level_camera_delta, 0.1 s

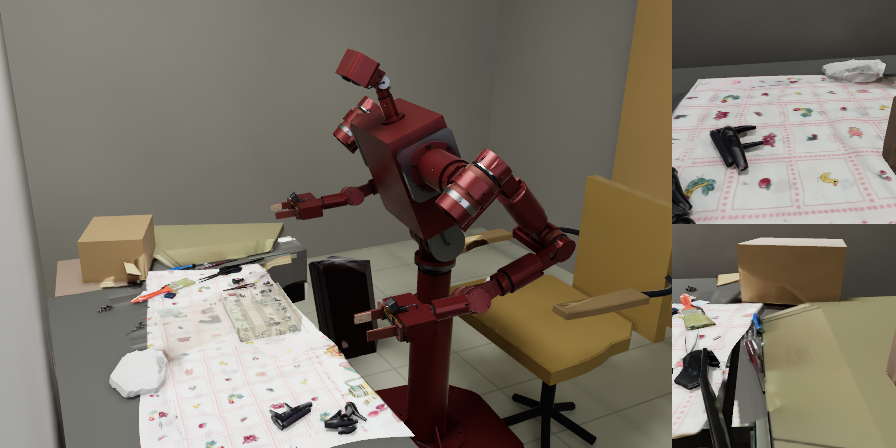R -199 723 2106, -95 8 -30, -31 0 95, 74. L 67 721 1310, -95 7 -31, -31 1 95, 74. Base. Camera 869, 0 34 94, 100 0 0

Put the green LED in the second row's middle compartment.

R500500500500500500500 L500500500500500500500 B508507500
